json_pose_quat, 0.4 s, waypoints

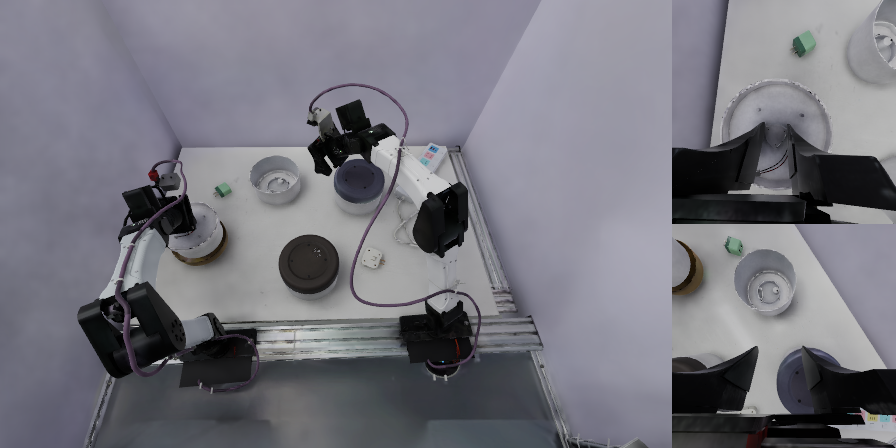R 471 -15 209, 46 63 -62, 81 -58 2, 70. L 336 401 131, 74 5 -67, 7 -100 0, 36. Camera -135 6 857, 51 -5 -86, -8 -100 2
{"right": {"position": [0.471, -0.015, 0.209], "rotation": [0.191, -0.800, -0.415, -0.389], "gripper": 0.070}, "left": {"position": [0.336, 0.401, 0.131], "rotation": [0.014, -0.914, -0.032, -0.404], "gripper": 0.036}}

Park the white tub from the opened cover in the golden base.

{"right": {"position": [0.471, -0.015, 0.210], "gripper": 0.069}, "left": {"position": [0.336, 0.401, 0.097], "rotation": [0.013, -0.915, -0.030, -0.402], "gripper": 0.000}}
